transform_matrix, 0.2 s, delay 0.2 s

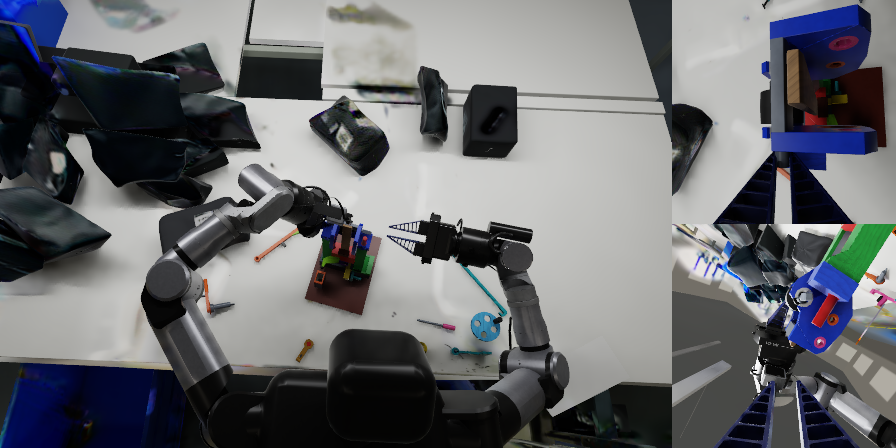R 430 -93 340, 25 95 -16, -85 14 -51, 22. L 482 63 261, 11 -51 -85, -94 23 -26, 14. Camera 55 48 1298, 38 0 -93, 4 -100 2
right matrix: 0.463 -0.849 0.253 0.430 -0.269 0.137 0.953 -0.093 -0.845 -0.509 -0.165 0.340; gripper: 0.022
left matrix: -0.326 -0.939 0.107 0.482 -0.828 0.229 -0.511 0.063 0.456 -0.255 -0.853 0.261; gripper: 0.014

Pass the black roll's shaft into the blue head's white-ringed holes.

right matrix: 0.463 -0.850 0.252 0.430 -0.267 0.137 0.954 -0.093 -0.845 -0.509 -0.164 0.340
left matrix: -0.329 -0.938 0.107 0.478 -0.828 0.232 -0.510 0.058 0.454 -0.256 -0.854 0.263; gripper: 0.000
